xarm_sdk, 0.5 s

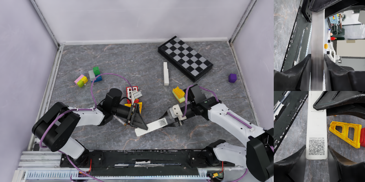R 140 -78 130, -25 90 -37, 91 35 23, 36. L 122 2 127, -25 -95 -20, -28 -13 95, 21. Camera -164 13 955, 49 3 -87, 0 -100 -3
right.set_servo_cartesian([139.9, -77.9, 129.9, 147.6, -64.0, 140.7])
right.set_gripper_position(363)
left.set_servo_cartesian([121.9, 2.2, 126.7, 102.0, -13.6, -17.8])
left.set_gripper_position(210)

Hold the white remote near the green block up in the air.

right.set_servo_cartesian([155.4, -95.7, 113.1, 157.4, -59.4, 126.4])
right.set_gripper_position(92)
left.set_servo_cartesian([95.4, 22.7, 126.1, 100.6, -11.1, -22.7])
left.set_gripper_position(152)
